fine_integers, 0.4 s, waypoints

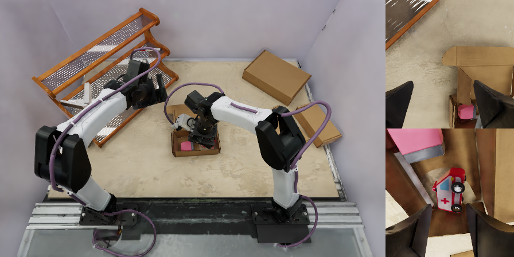R 281 -58 41, -1 13 -99, 98 -18 -4, 50. L 402 154 152, 62 -15 -77, 12 -95 28, 86. Camera -114 13 861, 48 -1 -88, 0 -100 1
28081,-5780,4074,-23310,-19299,-1139,5022,40237,15422,15233,27428,2944,9348,8631

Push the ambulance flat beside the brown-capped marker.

27880,-5979,2274,-23554,-18951,-1105,5044,40235,15398,15257,27482,2785,9426,8653
